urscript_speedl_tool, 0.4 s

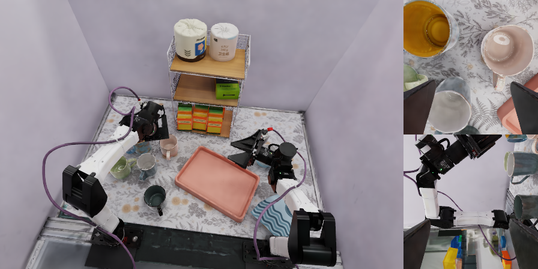R 138 705 412, -88 1 47, 0 100 -2, 90. L -192 784 519, -10 82 57, 98 0 18, 90. Camera 968, 2 83 56, 100 -3 0

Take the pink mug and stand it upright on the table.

speedl(in_tool([0.000, -0.001, 0.000, 0.00, 0.00, 0.00]), a=5) # right
rq_move(0) # right
speedl(in_tool([0.000, 0.000, 0.001, 0.00, 0.01, 0.00]), a=5) # left
rq_move(0) # left
